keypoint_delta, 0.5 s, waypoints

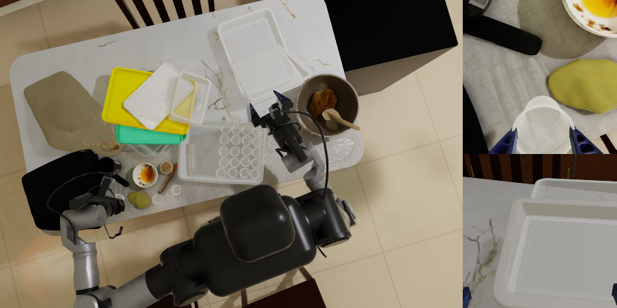R 121 1247 317, -45 29 84, 88 -2 48, 103. L -456 1303 -77, 5 98 20, 98 0 -22, 40. Camera 1410, 0 100 8, 100 0 0

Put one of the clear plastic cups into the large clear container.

L517462506496500500504500499
